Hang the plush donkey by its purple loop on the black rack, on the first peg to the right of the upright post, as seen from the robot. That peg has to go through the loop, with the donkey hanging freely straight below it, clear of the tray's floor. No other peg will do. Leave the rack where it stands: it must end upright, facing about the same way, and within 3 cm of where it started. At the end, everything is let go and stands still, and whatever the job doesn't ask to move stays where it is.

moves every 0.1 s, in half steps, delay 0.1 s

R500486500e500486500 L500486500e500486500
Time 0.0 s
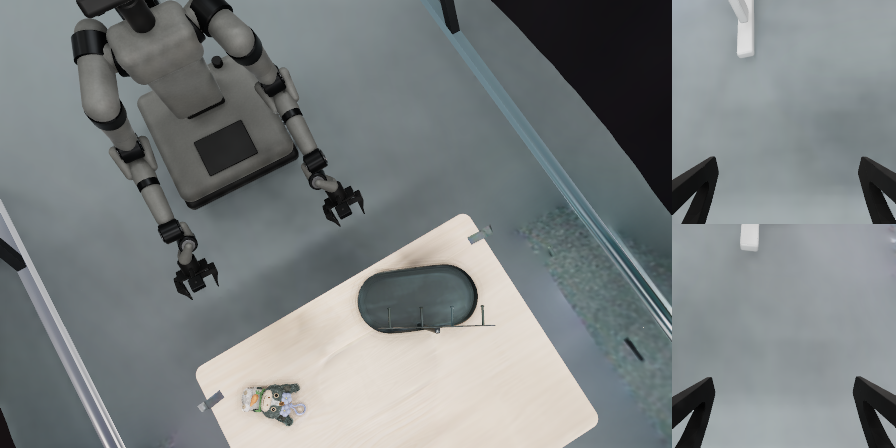C580 R387868258526567430414483452089e341812366 L510863319545565439412520457089e447811419

R497474501e500472500 L501472503e502472501
R498462499e500460500 L502460501e502460501
R498458499e500456500 L500456500e500456500
R497458501e500456500 L500456500e500456500
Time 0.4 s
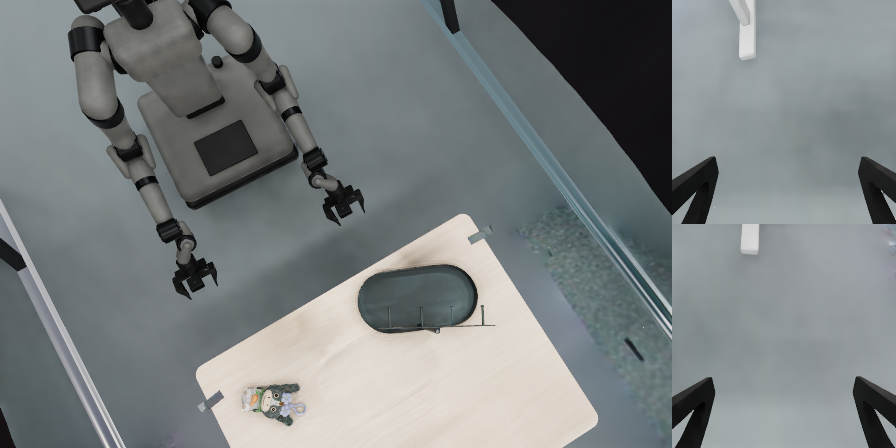C580 R387863258526567430414483452089e341808366 L510858319545565439412520457089e447807420

R498456499e500456500 L500456500e500456500
R498458499e500456500 L501456503e501456503
R500458500e500456500 L499456502e501456503
R497456501e500456500 L500456500e500454500
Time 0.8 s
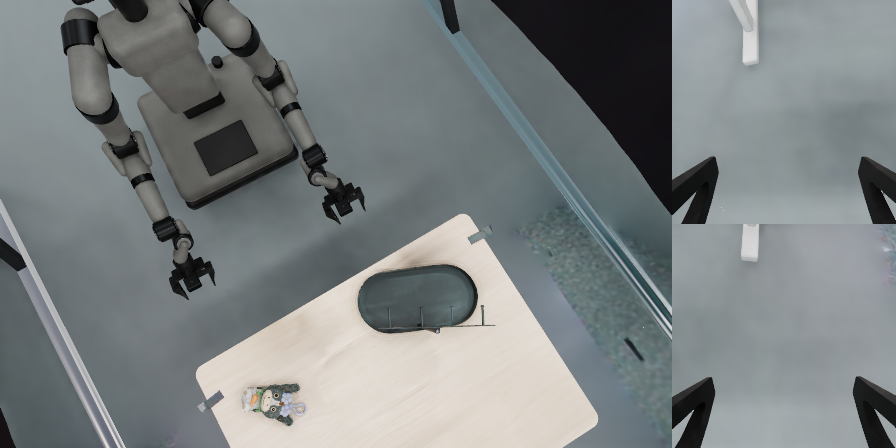C580 R387856258526567430414483452089e341801366 L510851319545565439412520457089e447800420

R500456500e500454500 L500454500e500454500
R500456500e500454500 L500454500e500454500
R500458500e500456500 L502456501e502456501
R499458502e500456500 L502456501e501456503
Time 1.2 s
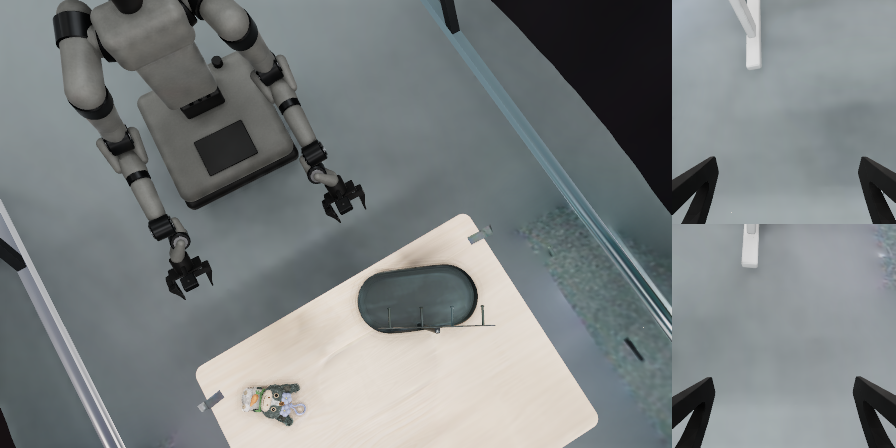C580 R387849258526567430414483452089e341794366 L510844319545565439412520457089e447793420

R499458502e502456501 L502456501e500456500
R500458500e502456501 L500454500e500456500
R498456499e501454498 L500454500e501456503
R500456500e500454500 L500454500e502456501
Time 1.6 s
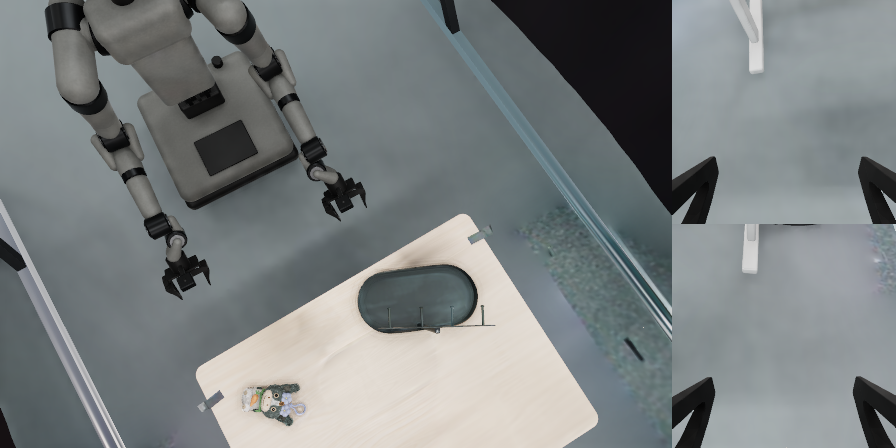C580 R387842258526567430414483452089e341787366 L510837319545565439412520457089e447786420

R497458501e500456500 L501456503e501454503
R497458501e500456500 L500454500e500456500
R497458501e500456500 L500454500e500456500
R498456499e501456498 L500454500e500456500
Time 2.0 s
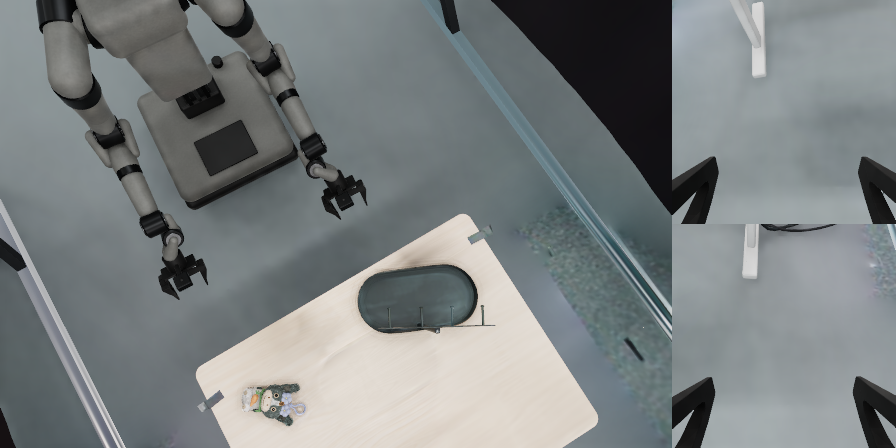C580 R387836258526567430414483452089e341781366 L510831319545565439412520457089e447780420

R500456500e501454498 L502454501e502454501
R500456500e500456500 L502456501e502454501
R500458500e502456501 L500454500e500456500
R500458500e502456501 L500454500e500456500
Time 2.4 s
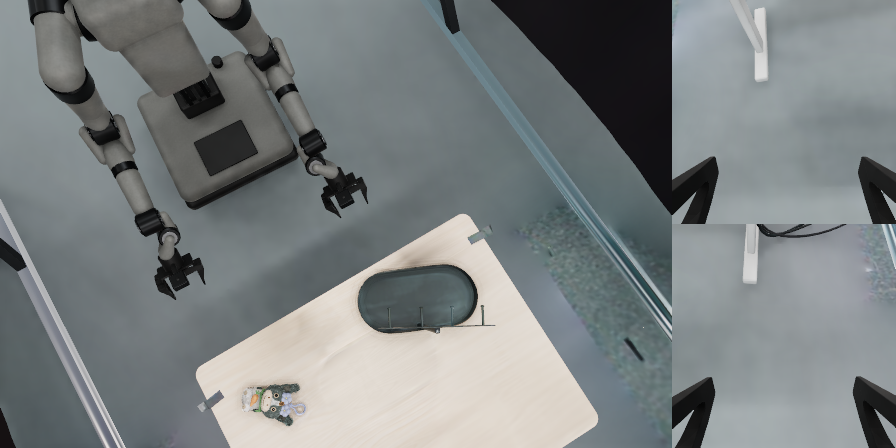C580 R387828258526567430414483452089e341773366 L510823319545565439412520457089e447772420

R498456499e500456500 L500456500e500456500
R499458502e500456500 L500456500e500454500
R497458501e500456500 L500454500e500456500
R497458501e500454500 L500454500e500456500
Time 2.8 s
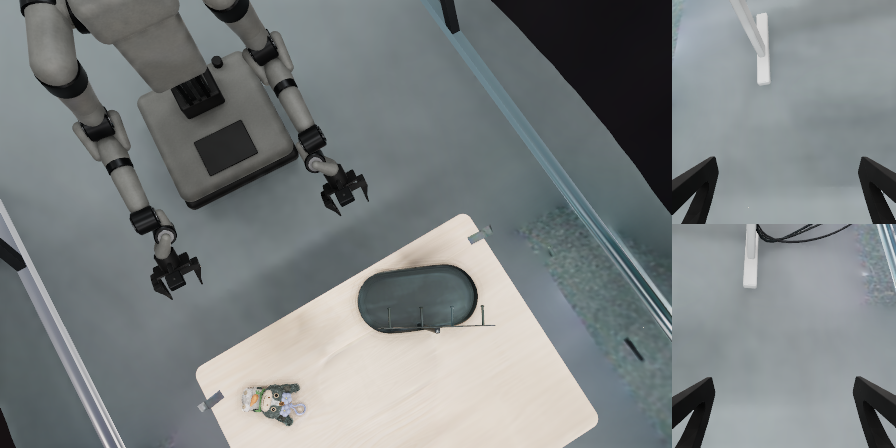C580 R387822258526567430414483452089e341767366 L510817319545565439412520457089e447766420

R498456499e501454498 L500456500e502456501
R498456499e501456498 L500456500e502454501
R500458500e502456501 L500454500e502456501
R498458499e500456500 L500454500e500456500
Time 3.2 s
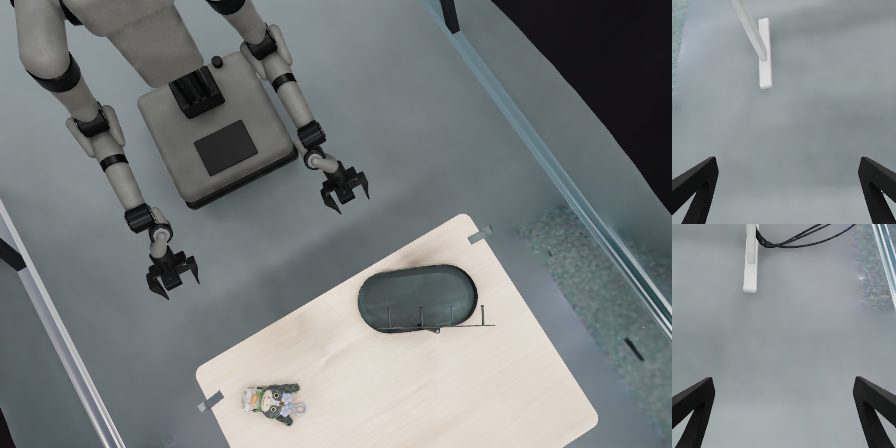C580 R387814258526567430414483452089e341759366 L510809319545565439412520457089e447758420

R497458501e500456500 L500454500e500456500
R497456501e500454500 L500456500e500454500
R498458499e500454500 L500454500e500454500
R498456499e500456500 L500454500e500456500
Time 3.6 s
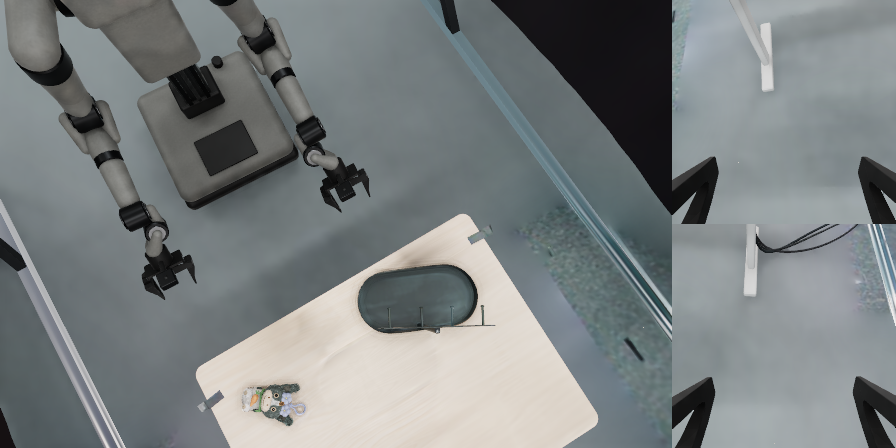C580 R387807258526567430414483452089e341752366 L510802319545565439412520457089e447751420

R498468499e500468500 L500468500e500468500
R497484501e500482500 L502482501e500482500
R500494500e502492501 L502492501e500492500
Re502494501 L500494500e500494500
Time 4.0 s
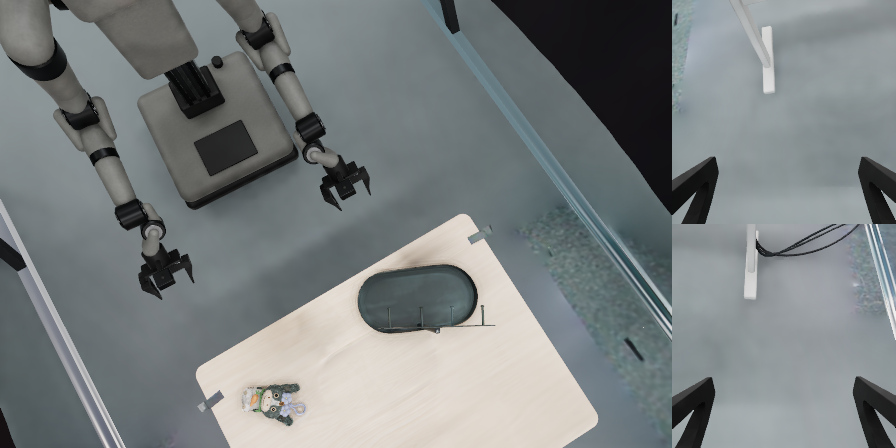C580 R387803258526566430414483452089e341748366 L510799319545565439412520457089e447747420

Re500494500 L500494500e500494500
Re500494500 L500496500e500494500
hold
hold
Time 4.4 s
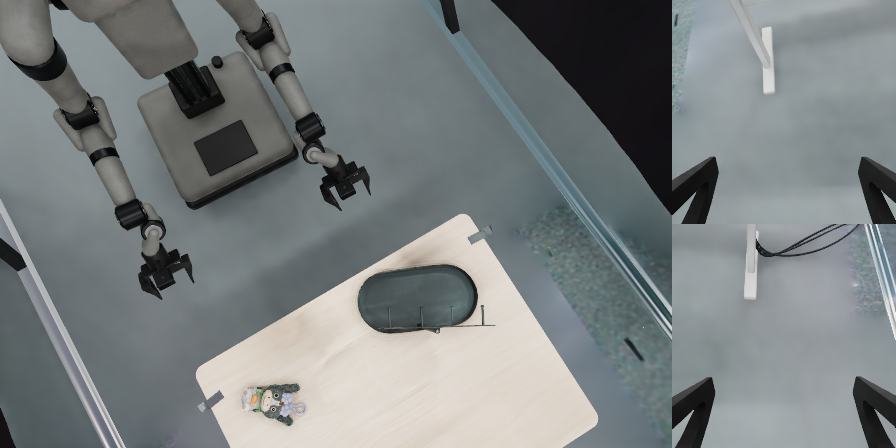C580 R388803258526567430414483452089e339748366 L510798319545565439412520457089e447747420

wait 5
R500496500
R500496500
hold
hold
hold
hold
R461476505507498504500
R423454510515498506500
R409448502512498506500
R416462506511498508500
R435474516513496505500
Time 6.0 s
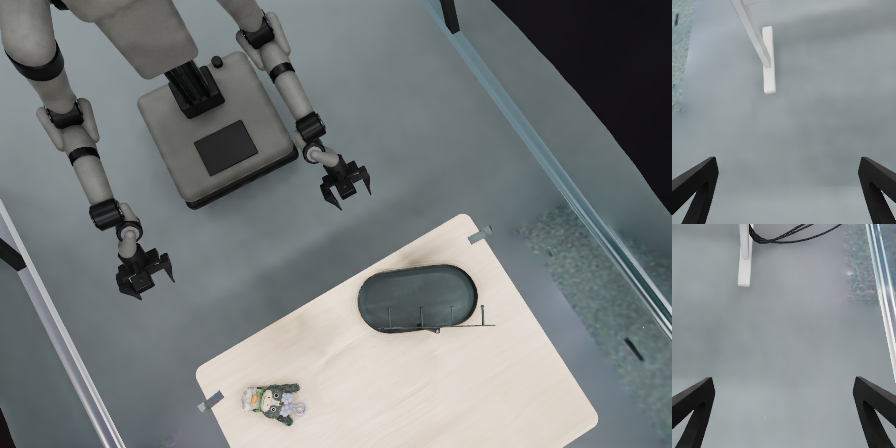C580 R375795259524573436415483449089e331746366 L511798319545565439412520457089e447747420

R435470511512498504500
R427466507511498506500
R433468508511498506500
R432470509511498506500
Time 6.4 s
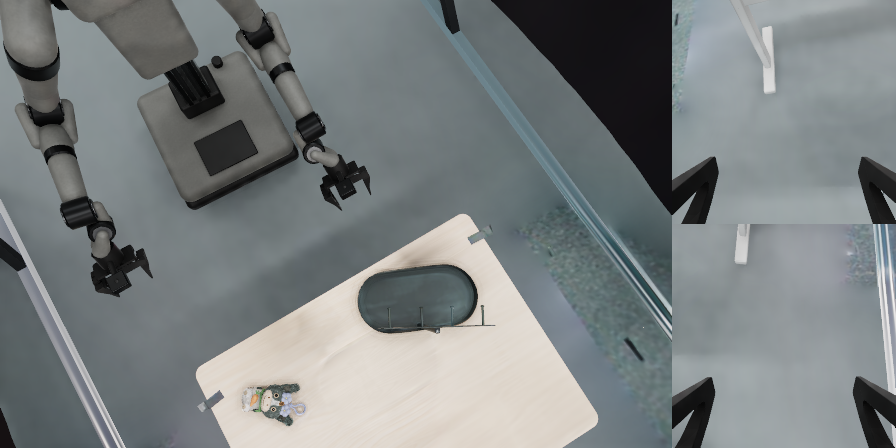C580 R361788261522579443417485446089e321742365 L510798319545565439412520457089e447747420

R434470510513498505500
R429468510512498506500
R430464509511498506500
R430466509511496506500
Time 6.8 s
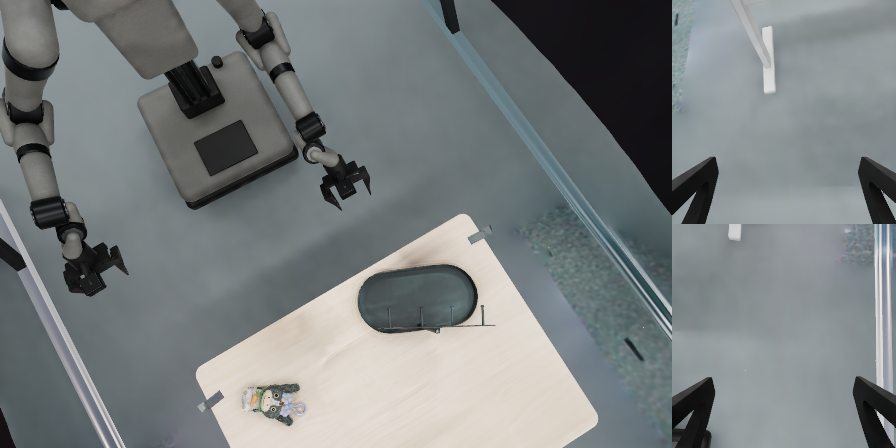C580 R348782263520585451418487444089e312736363 L510798319545565439412520457089e447747420

R432470509512496506500
R432470509512498506500
R432468509513498505500
R434472510512498504500
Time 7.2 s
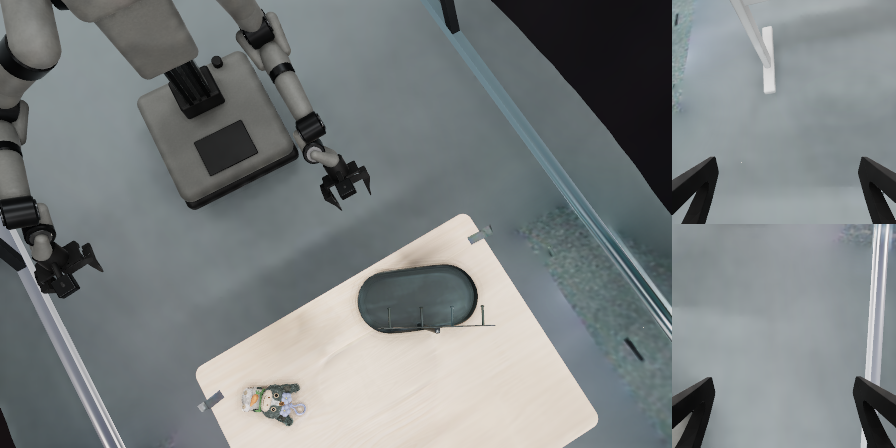C580 R337776264519589458420489441089e305729362 L510798319545565439412520457089e447747420

R432472509512498506500
R426476513514498507500
R426474511512498506500
R427474509512498506500
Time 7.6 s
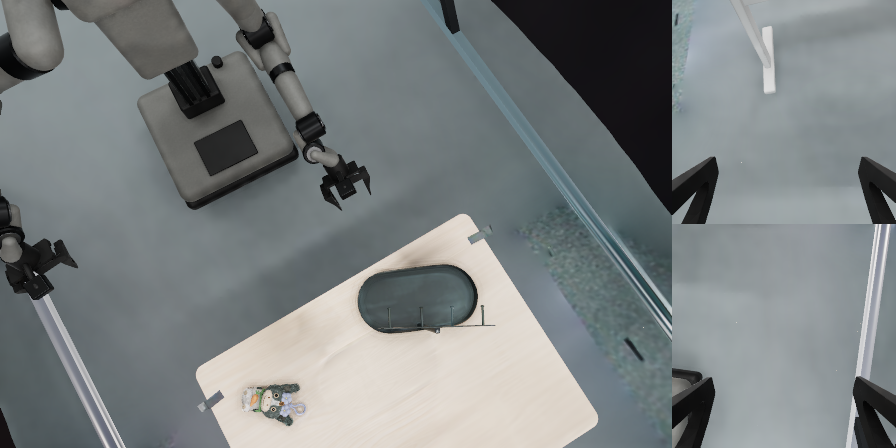C580 R322770266515593466421491439089e297718361 L510798319545565439412520457089e447747420

R431478511513498505500
R427474509512498506500
R454482505507498504500
R458486507509498505500
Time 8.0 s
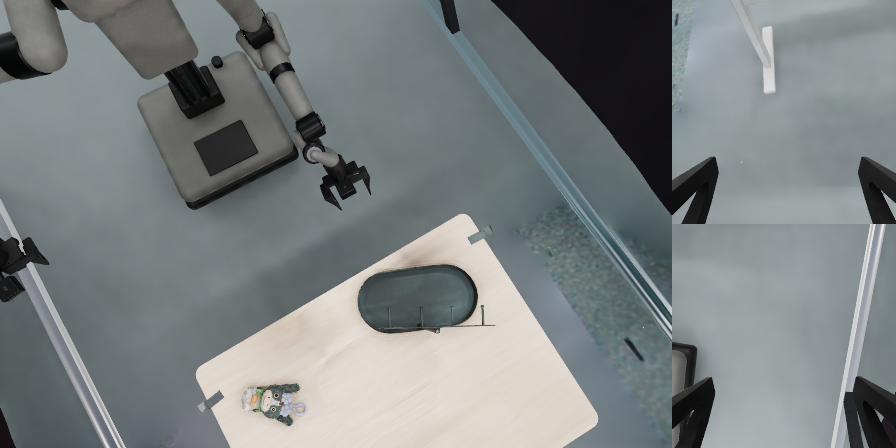C580 R309765267512596473422492438089e292709361 L510798319545565439412520457089e447747420

R444482512512496504500
R428474508512498506500
R429474506511498508500
R429478510512496506500
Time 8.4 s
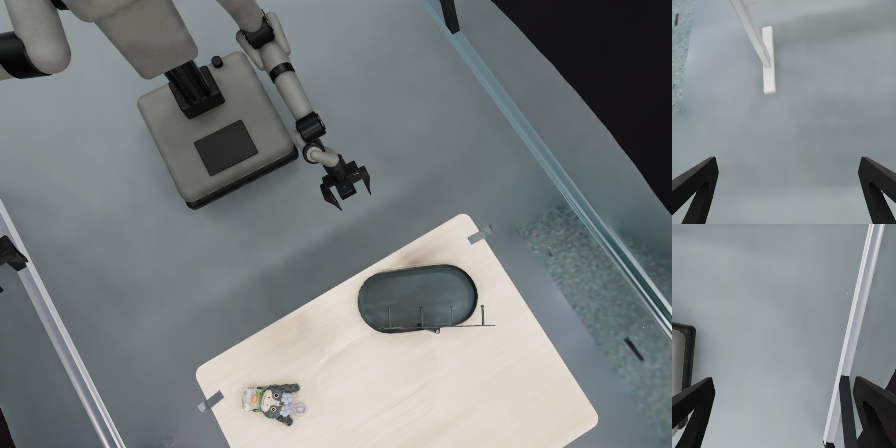C580 R298761269510598482423497436089e290703360 L510798319545565439412520457089e447747420

R435478509512496506500
R455488508509498505500
R465490507507498504500
R463488506507498504500
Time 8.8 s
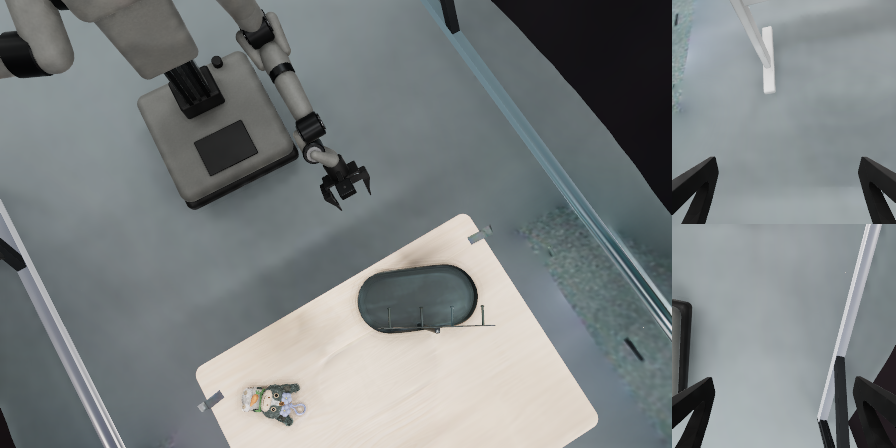C580 R289759270508599488424499435089e289700360 L510798319545565439412520457089e447747420

R464486504504498505500
R472488501503498504500
R478492502
R480494503504498502500
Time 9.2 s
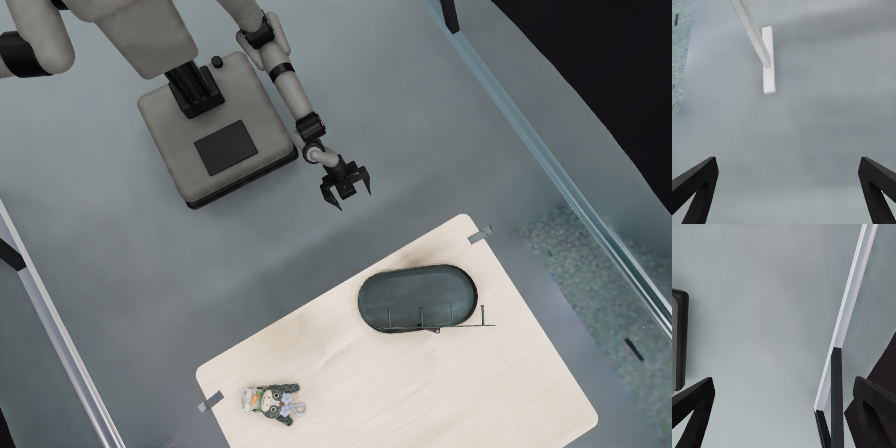C580 R283757271506599491425499434089e289699360 L510798319545565439412520457089e447747420

R482492504504498502500
R480492503504500502500
R483492502504498502500
R483494502
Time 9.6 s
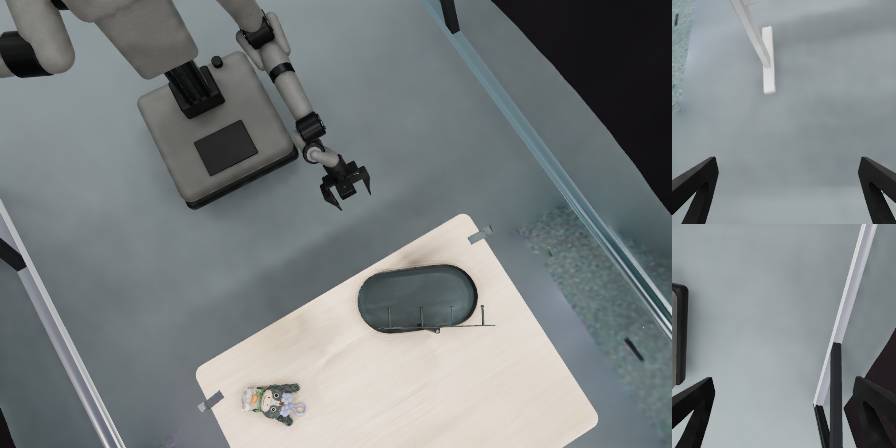C580 R280756271506600493425500434089e289699359 L510798319545565439412520457089e447747420

R490496502
R494498503
R496498503
R496498503
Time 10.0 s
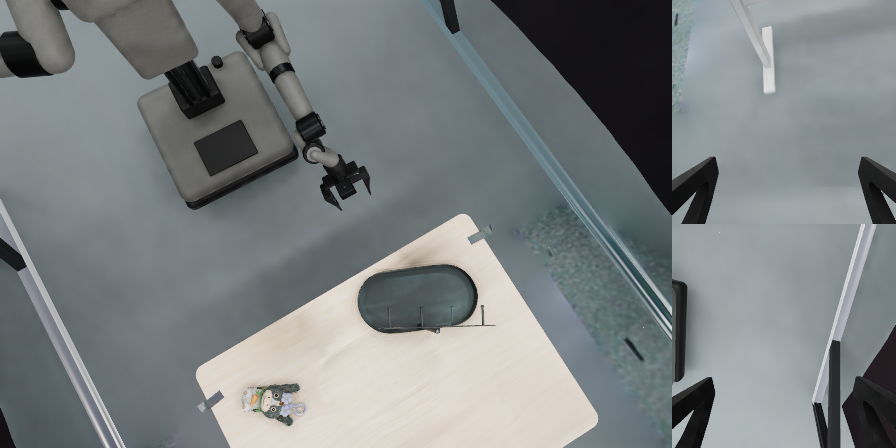C580 R279756271506600494425500434089e289698359 L510798319545565439412520457089e447747420

R497498501
R497498501
R497498501
R497496501
R497496501
hold
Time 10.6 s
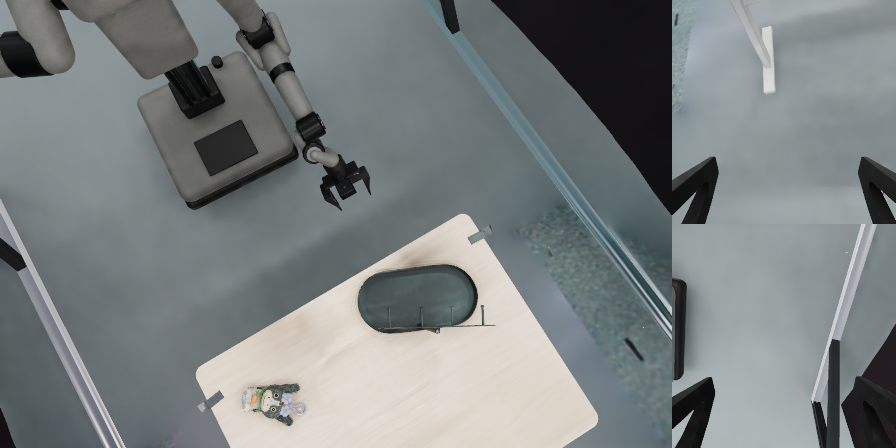C580 R279755271505600494425500433089e290699359 L510798319545565439412520457089e448747420

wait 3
B505501506
B509502512
B514502517
R503496499 B517503519
R503496499 B519503519
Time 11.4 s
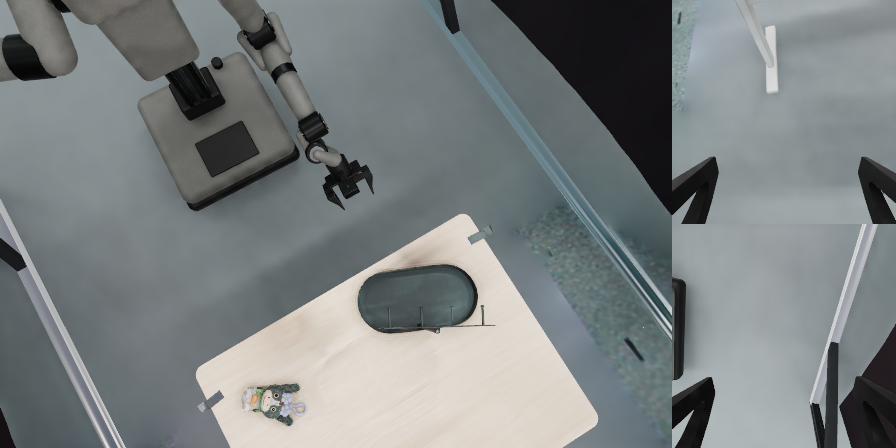C580 R282755268505600494426500432089e292699356 L513798320546565440413520455089e449747419

R503496499 B519503519
B519503518
B519503518
B519503518
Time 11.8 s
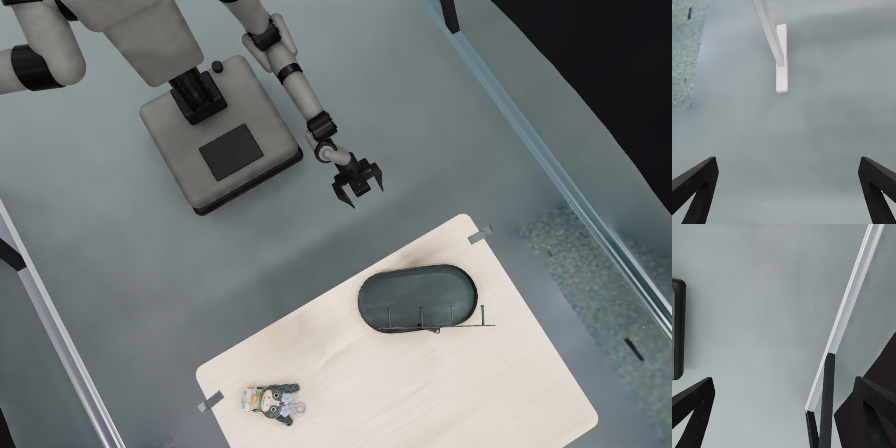C580 R292755260506600494429500429089e297699349 L520798321548565441415520452089e452747418

B519503518
B519503518
B519503519
B518504519
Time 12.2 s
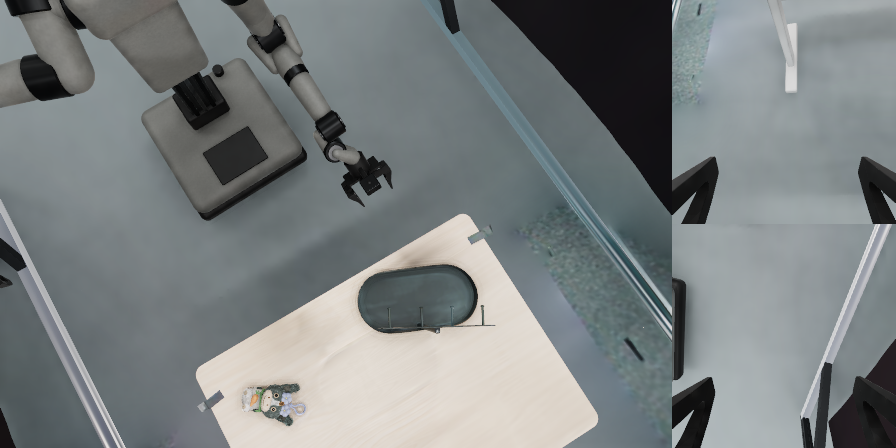C580 R301755253506600495432500427089e303699341 L527798323551565443417520449089e455747417

B518504519
B518504518
B519503518
B519503518
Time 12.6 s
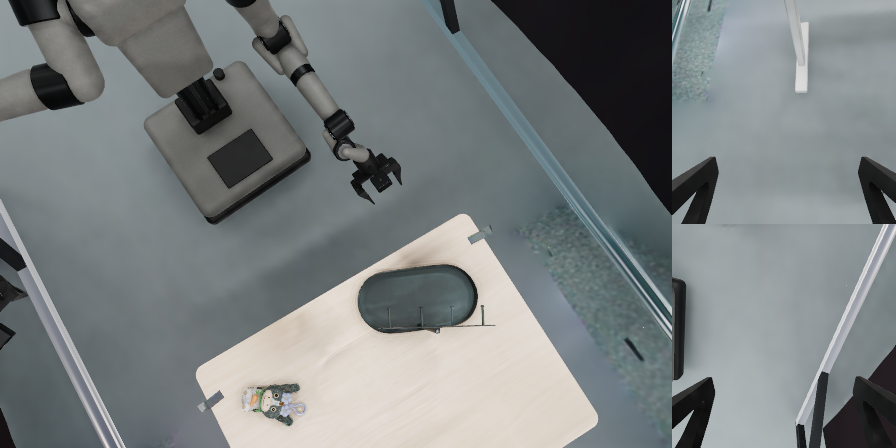C580 R312755245506600495435500424089e310699334 L535798325553565446419520445089e458747416

B519503518
B519503518
B519503518
B519503518
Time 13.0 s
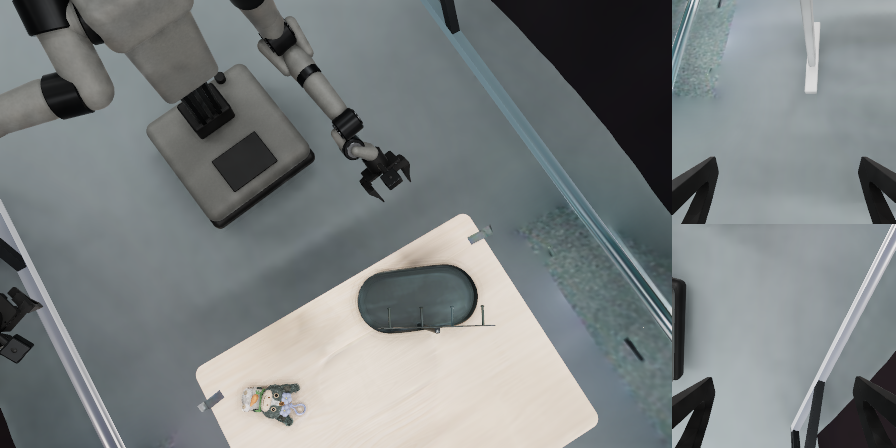C580 R322755239506600495438500421089e317699327 L541798327555565448421520442089e461747415

B519503518
B519503518
B519503519
B519503519
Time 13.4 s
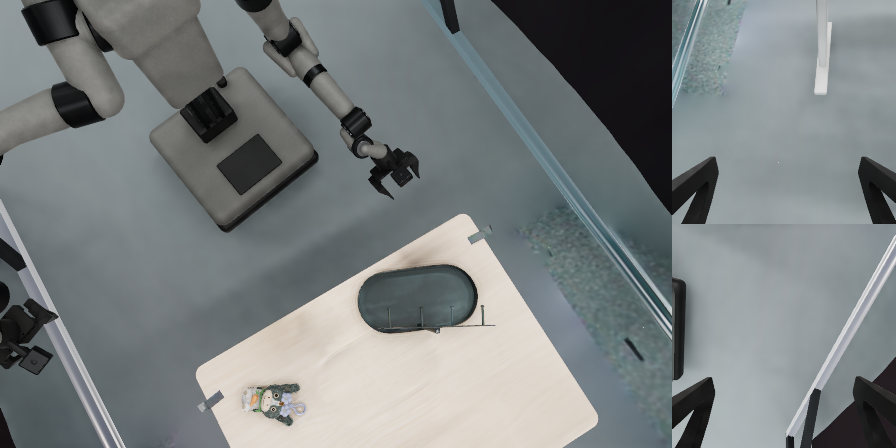C580 R332755233507600495442500419089e323699321 L548798330557565450424520439089e464747414

B519503519
B519503518
B519503518
B519503518
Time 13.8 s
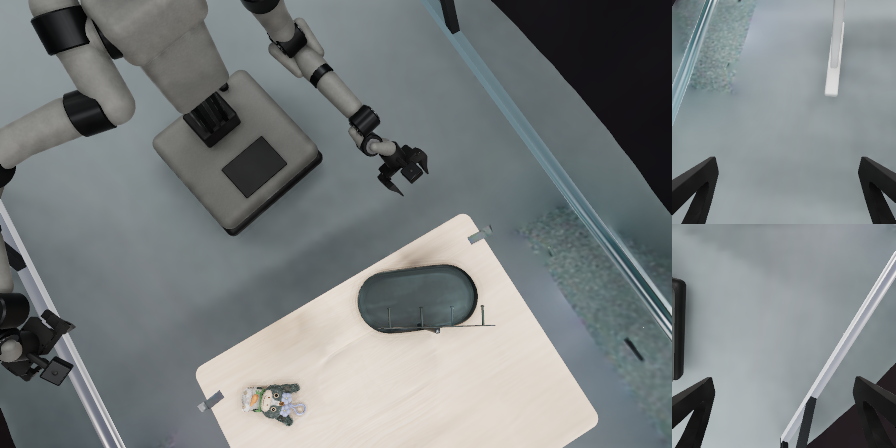C580 R342755227507600496445500417089e330699314 L554798332559565452426520436089e468747413

B519503518
B519503518
B519503518
B518503518
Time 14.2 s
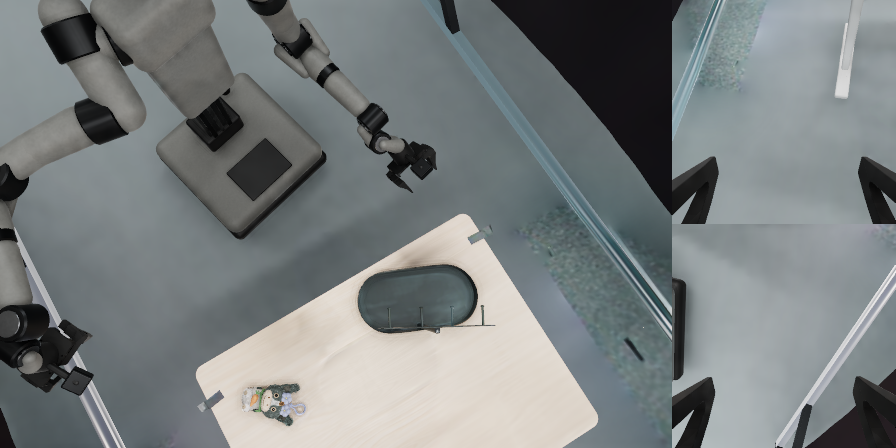C580 R353755221507600496448500414089e337699309 L561798335561565455429520433089e471747413

B518503519
B518503519
B519503518
B519503518
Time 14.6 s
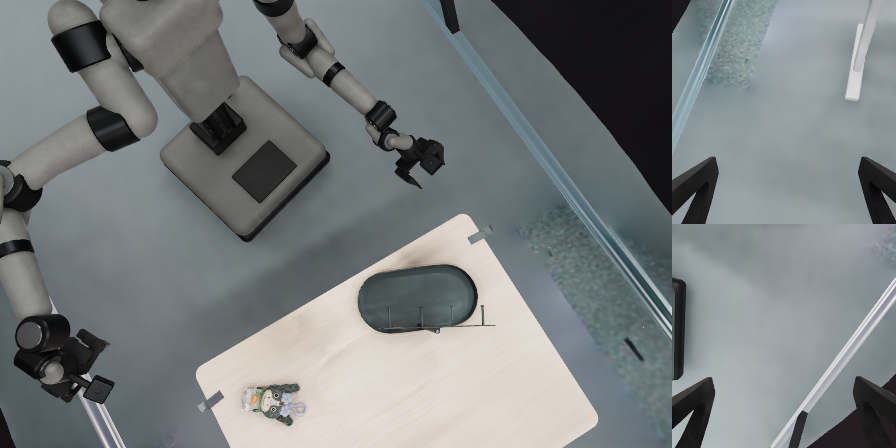C580 R362755217507600496451500413089e344699304 L566798338562565457431520430089e473747412

B519503518
B519503518
B519503518
B519503519
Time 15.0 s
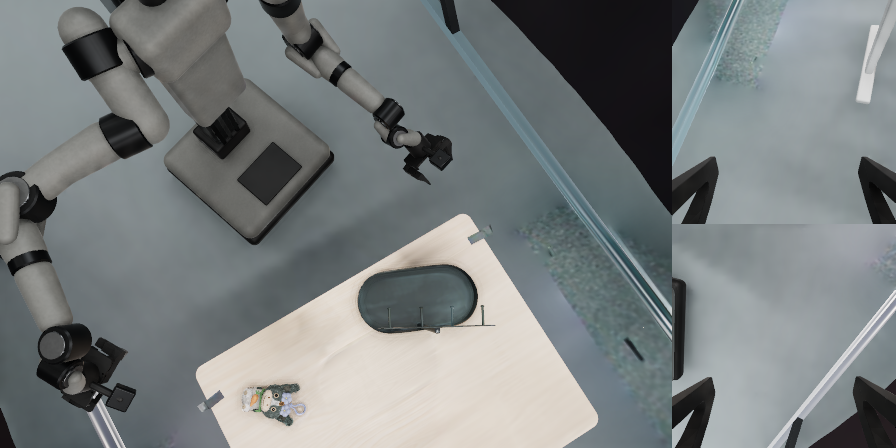C580 R375755212507600496455500411089e352699298 L573798342564565460434520428089e477747412

B519503519
B519503518
B519503518
B519503518
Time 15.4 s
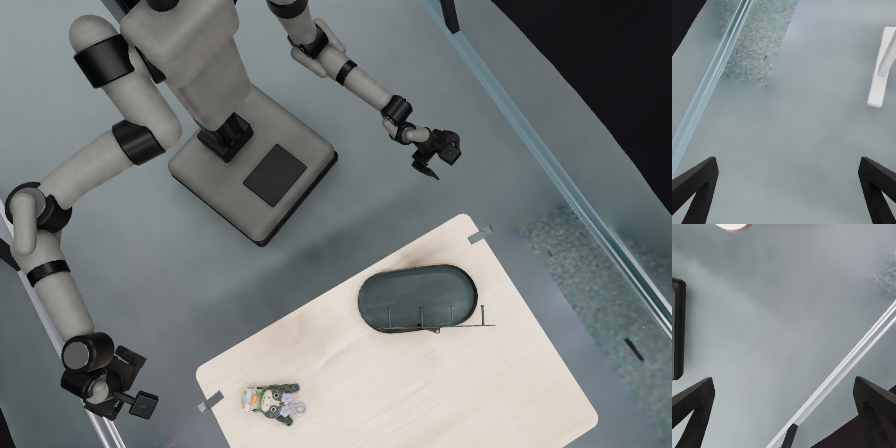C580 R385755209507600497458500409089e359699293 L578798345566565462437520425089e480747412

B519503518
B519503518
B519503518
B519503518
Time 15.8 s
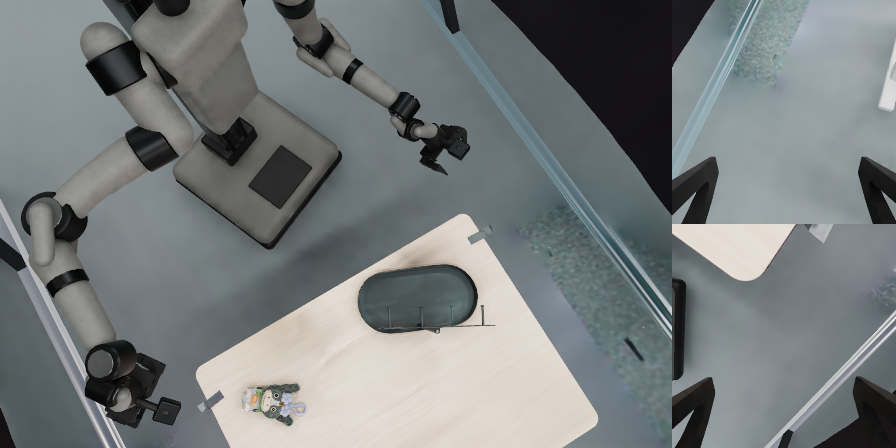C580 R397755205507600497462500407089e368699288 L585798349567565465440520423089e484747412

B519503518
B519503519
B519503519
B519503519
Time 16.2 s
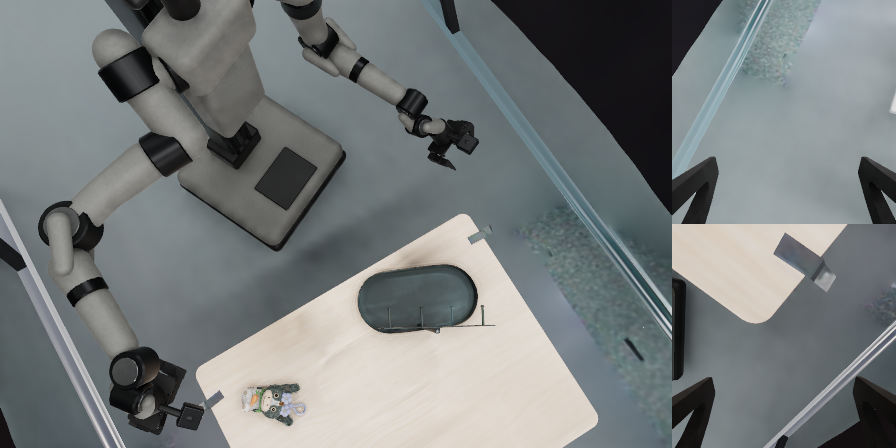C580 R409755202508600497466500406089e376699284 L590798353568565467443520420089e487747412

B519502518
B519502518
B519502518
B519503518
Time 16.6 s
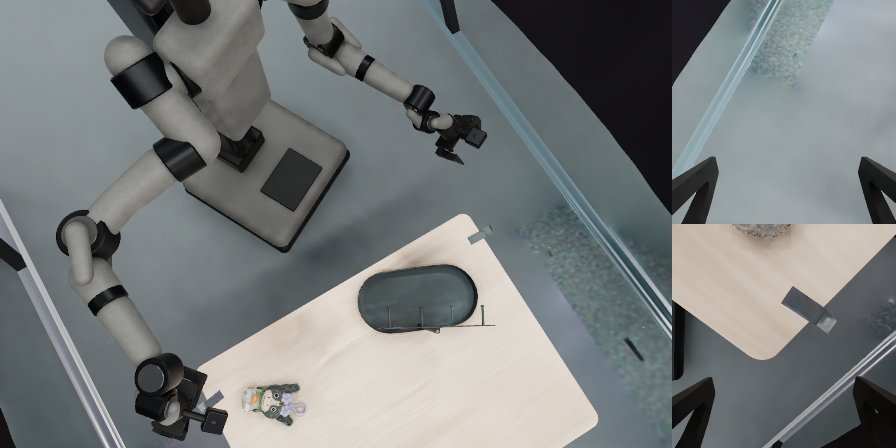C580 R419755199508600498469500405089e384699280 L595798357570565470446520418089e490747412

B519503518
B519503518
B519503518
B519503518
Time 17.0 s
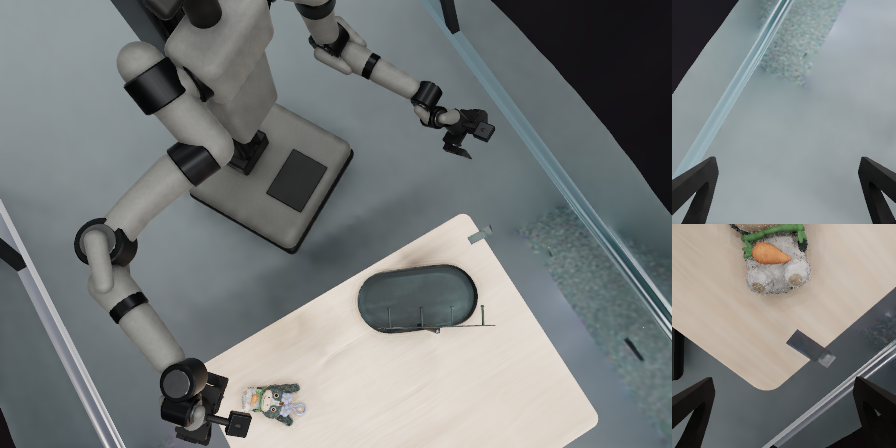C580 R432755197508600498473500404089e393699276 L601798362571565473449520416089e494747413

B519503518
B519503519
B519503519
B519502518
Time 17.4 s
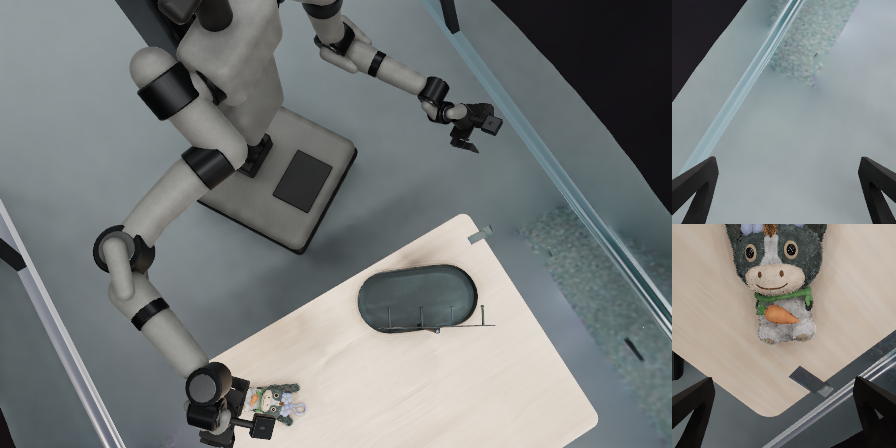C580 R442755195508600498477500403089e401699273 L606798366572565475452520414089e496747413

B519502518
B519502518
B514502513
B509501507
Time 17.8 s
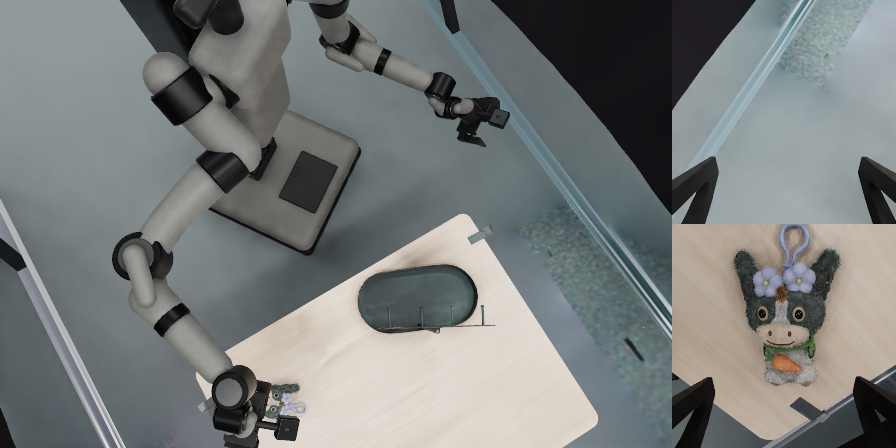C580 R455755194508600499481500402089e409699270 L611798372573565478456520412089e500747414

hold
hold
hold
hold
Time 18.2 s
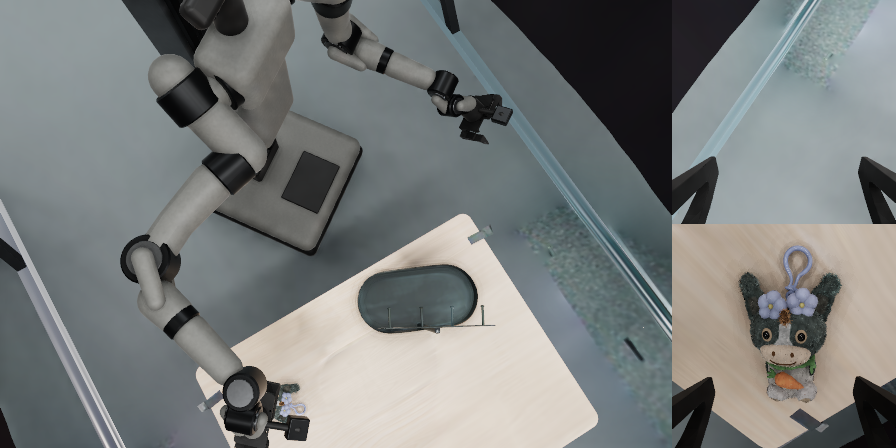C580 R458755193508600499482500402089e413698269 L612798373573565479457520412089e500747414

R503518497
R506538495
R509548496501502502500
R510536489
R511526486
